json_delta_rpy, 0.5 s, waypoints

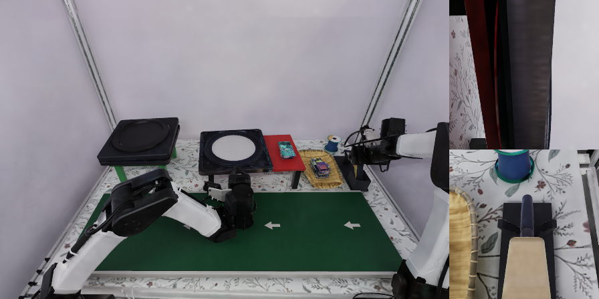R 489 -492 100, 70 0 -72, -1 -100 -1, 64. L 364 -20 136, 100 7 1, -1 -2 100, 41. Camera -200 -4 667, 80 3 -60, 2 -100 -2

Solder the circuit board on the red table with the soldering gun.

{"right": {"position": {"x": 5.3, "y": -0.4, "z": -3.4}, "rotation": {"roll": -0.1, "pitch": 0.4, "yaw": -1.5}}, "left": {"position": {"x": 0.0, "y": 0.0, "z": -0.1}, "rotation": {"roll": 0.0, "pitch": 0.0, "yaw": 0.1}, "grip": 0.48}}
